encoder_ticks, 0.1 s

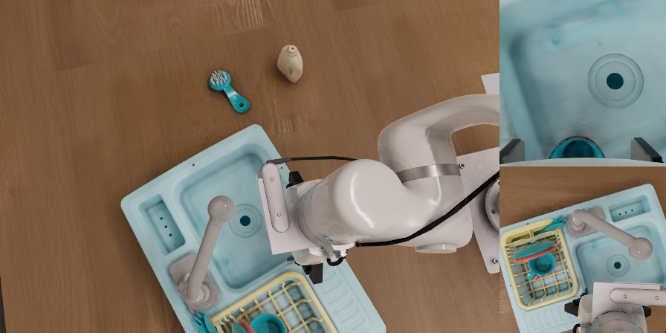R joints -1 -3 -1 35 1 28 -4, 428 -17 116, 17 0 -98, 2 -100 0, 71. Camera 504 35 832, -4 -23 -97, -99 17 0
2032,2012,2035,2443,2055,2368,2001,71

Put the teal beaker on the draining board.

2032,2013,2035,2444,2055,2368,2001,68
